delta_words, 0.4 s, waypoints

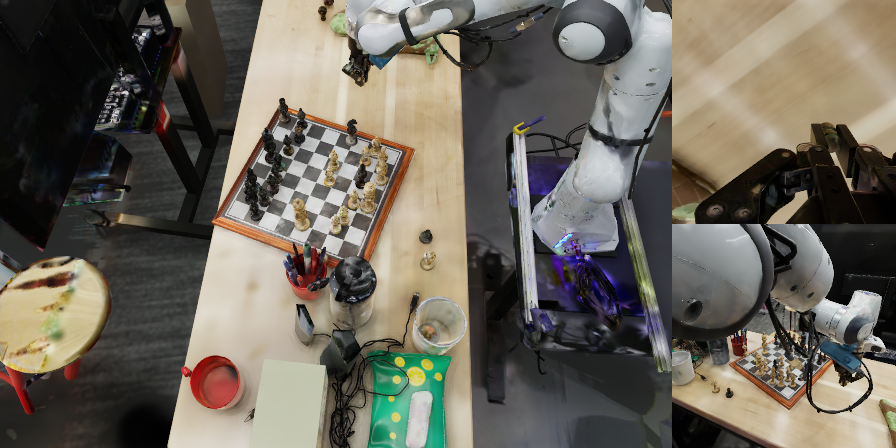R 57 1025 944, 0 100 0, -64 0 -77, 14. Camera 1101, -1 89 46, 100 1 0

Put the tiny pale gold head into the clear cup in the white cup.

R right 3 up 60 near 21 tipaway 0 close 14
